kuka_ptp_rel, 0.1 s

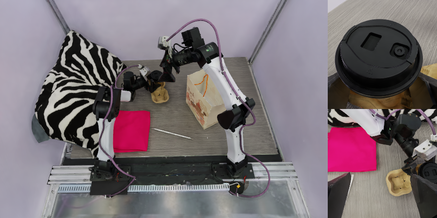R joints 29 120 143 -63 -49 -33, 374 35 343, 6 90 -42, 100 -7 -1, 86. L joints -10 136 80 47 47 7, 550 81 62, 53 -84 -12, -84 -54 1, 77. Camera -170 9 952, 50 2 -87, -1 -100 -3

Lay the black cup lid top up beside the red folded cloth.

R: PTP_REL {A1 0.03, A2 -0.34, A3 -0.68, A4 0.47, A5 0.08, A6 0.13}
R: GRIP(87.2)
L: GRIP(73.5)
